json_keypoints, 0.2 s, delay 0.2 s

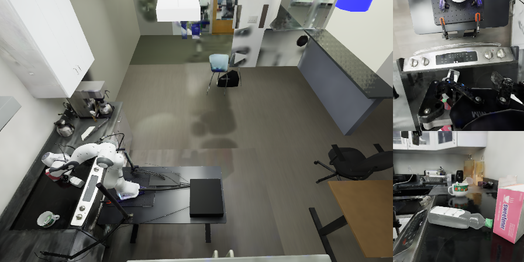R 375 1 300, -13 -1 -99, 11 99 -2, 89. Camera -718 854 1877, -1 -66 -75, -100 1 0
{"arm": {"points": [390.8, 1.7, 419.3, 368.7, -53.5, 301.7, 380.9, 54.8, 299.1]}}

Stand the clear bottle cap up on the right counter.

{"arm": {"points": [495.6, -72.8, 329.6, 458.0, -117.9, 211.6, 494.3, -15.1, 211.1]}}
